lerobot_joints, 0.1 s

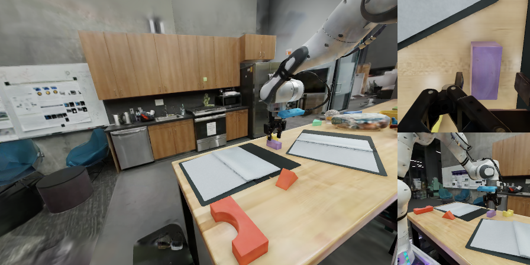R joints -7 16 -20 -115 6 131 -16, 540 -261 57, 0 0 -100, 25 97 0, 63. Camera 152 499 369, 81 -51 -30, -56 -82 -10
{"j1.pos": -6.6, "j2.pos": 15.8, "j3.pos": -20.1, "j4.pos": -114.8, "j5.pos": 6.3, "j6.pos": 131.2, "j7.pos": -15.9, "grip.pos": 75}

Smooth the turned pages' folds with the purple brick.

{"j1.pos": -7.3, "j2.pos": 17.6, "j3.pos": -19.6, "j4.pos": -114.9, "j5.pos": 7.7, "j6.pos": 132.9, "j7.pos": -17.8, "grip.pos": 75}
